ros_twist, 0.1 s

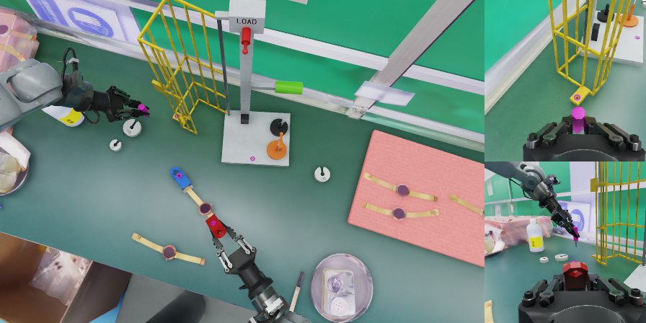R 317 -63 124, 59 79 -16, 80 -60 -3, 30. L 569 226 100, 30 -57 -77, -88 -47 0, 17. Camera 295 -137 997, 23 7 -97, 28 -96 0

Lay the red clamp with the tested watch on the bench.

right_twist: {linear: {x: -0.008, y: -0.001, z: -0.023}, angular: {x: 0.00, y: 0.00, z: 0.00}}
right_gripper: {position: 0.000}
left_twist: {linear: {x: 0.000, y: 0.000, z: 0.000}, angular: {x: 0.00, y: 0.00, z: 0.00}}
left_gripper: {position: 0.000}
